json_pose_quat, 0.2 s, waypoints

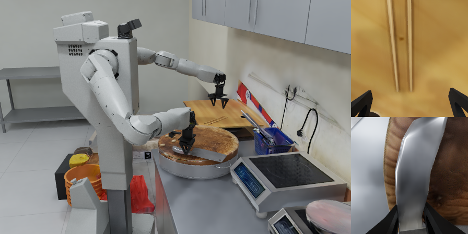R 439 -99 152, -2 0 -100, 31 95 0, 30. L 617 593 201, 0 -3 -100, -76 65 -2, 89. Camera 563 -1684 935, -11 93 -34, 99 12 0
{"right": {"position": [0.439, -0.099, 0.152], "rotation": [0.010, -0.155, -0.988, 0.000], "gripper": 0.030}, "left": {"position": [0.617, 0.593, 0.201], "rotation": [0.009, 0.419, -0.908, 0.013], "gripper": 0.089}}

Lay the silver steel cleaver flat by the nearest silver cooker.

{"right": {"position": [0.447, -0.100, 0.174], "rotation": [-0.004, -0.156, -0.988, -0.002], "gripper": 0.000}, "left": {"position": [0.617, 0.593, 0.202], "rotation": [0.010, 0.423, -0.906, 0.012], "gripper": 0.090}}
